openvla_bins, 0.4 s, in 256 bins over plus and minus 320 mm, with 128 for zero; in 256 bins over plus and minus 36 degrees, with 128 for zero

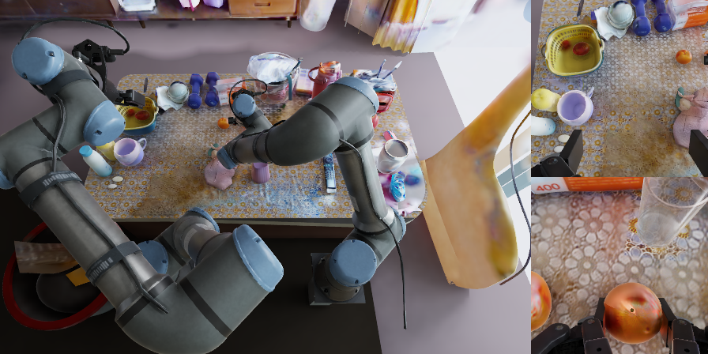R -85 -232 1272, -5 1 100, 99 -10 5, 45. L -382 -195 797, 0 -1 100, 100 2 0, 88. Camera 1019, 0 -49 -87

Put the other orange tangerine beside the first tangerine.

128 128 128 129 129 129 189 128 128 128 128 128 128 255
